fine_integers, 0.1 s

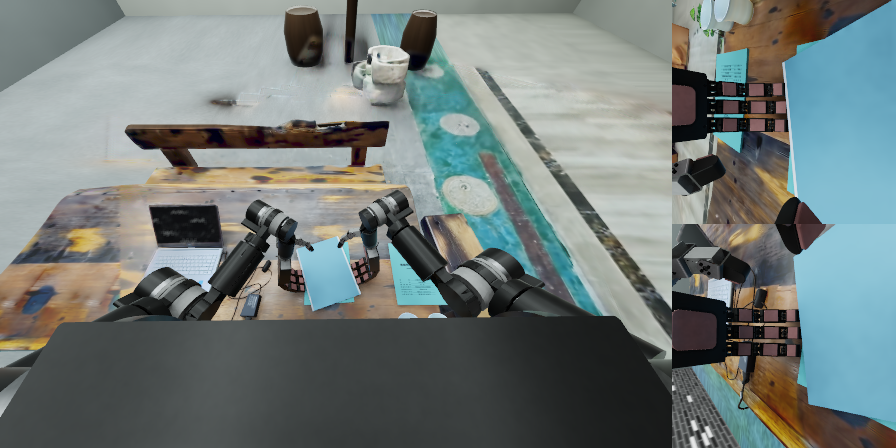R 500 -24 145, 70 37 -61, -68 10 -72, 117, tips -37 85 166, 68 208 224, 65 235 199, 67 254 167. L 488 106 136, 80 -11 -58, 59 22 77, 117, tips -33 -92 164, 63 -217 210, 54 -242 183, 50 -261 152. Base. Camera 112 2 963, 55 0 -84, -1 -100 0
50018,-2430,14488,-16470,15396,-3610,11700,-3706,8476,16627,6764,20772,22448,6474,23451,19904,6675,25388,16683,48757,10558,13616,14593,17349,6235,11744,-3315,-9177,16357,6255,-21694,20982,5395,-24163,18349,4950,-26072,15227,0,0,0

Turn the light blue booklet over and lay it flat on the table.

49924,-2350,14502,-16448,15412,-3598,11675,-3713,8480,16612,6809,20771,22445,6567,23440,19887,6647,25400,16696,48865,10440,13639,14624,17306,6245,11742,-3333,-9168,16360,6255,-21694,20982,5395,-24163,18349,4965,-26134,15271,-1,-1,-7
